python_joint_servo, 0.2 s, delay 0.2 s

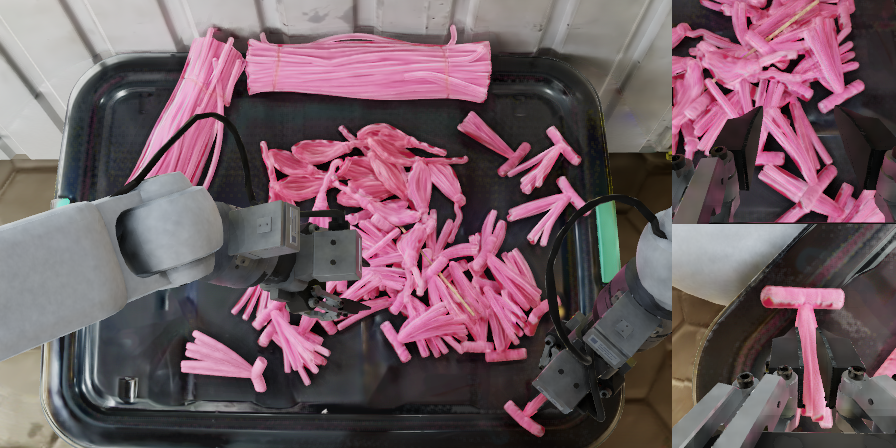R joints -36 41 -38 85 -18 18 -65, 234 -182 22, -33 33 -89, 72 70 -1, 12. L joints 13 -46 64 -92 -29 13 28, 355 17 90, 1 -62 -78, -100 0 -1, 49. Camera 95 48 1150, 30 0 -95, -1 -100 0
right.servo_j([-0.620, 0.718, -0.668, 1.488, -0.320, 0.319, -1.126])
right.gripper.move(0.012)
left.servo_j([0.228, -0.795, 1.118, -1.602, -0.498, 0.223, 0.486])
left.gripper.move(0.049)

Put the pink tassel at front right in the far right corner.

right.servo_j([-0.601, 0.664, -0.646, 1.589, -0.275, 0.279, -1.173])
right.gripper.move(0.000)
left.servo_j([0.232, -0.701, 1.115, -1.612, -0.405, 0.103, 0.611])
left.gripper.move(0.051)
